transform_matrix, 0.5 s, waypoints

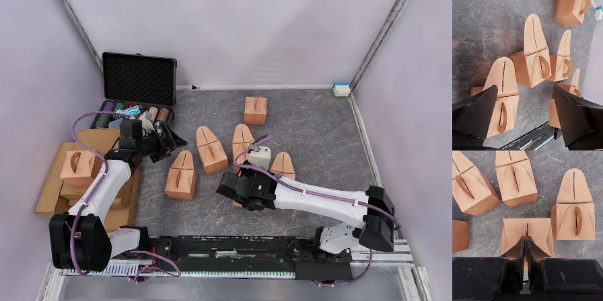R 200 -67 185, 79 -9 -61, -14 -99 -5, 4. L 321 199 168, 65 -44 -62, 11 -75 65, 84. Camera -139 -8 952, 50 3 -87, 2 -100 -2
right matrix: 0.596 -0.144 0.790 0.200 -0.123 -0.989 -0.087 -0.067 0.793 -0.046 -0.607 0.185; gripper: 0.004
left matrix: 0.750 0.111 0.652 0.321 0.490 -0.755 -0.436 0.199 0.443 0.647 -0.621 0.168; gripper: 0.084

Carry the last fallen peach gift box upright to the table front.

right matrix: 0.373 -0.028 0.927 0.154 -0.013 -1.000 -0.025 -0.062 0.928 -0.003 -0.373 0.152; gripper: 0.000
left matrix: 0.752 0.111 0.650 0.321 0.489 -0.754 -0.438 0.199 0.442 0.647 -0.621 0.168
